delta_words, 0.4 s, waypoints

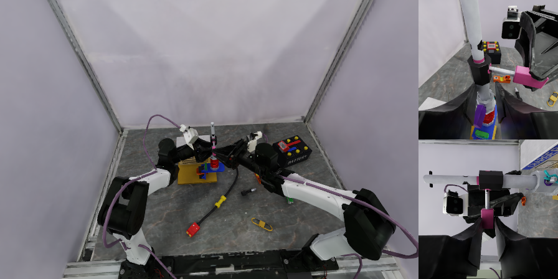R 22 605 462, -76 9 64, 10 99 -2, 19. L 7 643 517, 93 -12 35, 35 -2 -94, 31. Camera 893, -1 76 66, 100 2 0

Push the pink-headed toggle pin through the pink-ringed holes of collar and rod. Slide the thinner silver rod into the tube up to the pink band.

R right 5 down 1 tipaway 1 cw 1 tipright 2 close 19 L right 2 down 1 near 2 cw 1 close 1
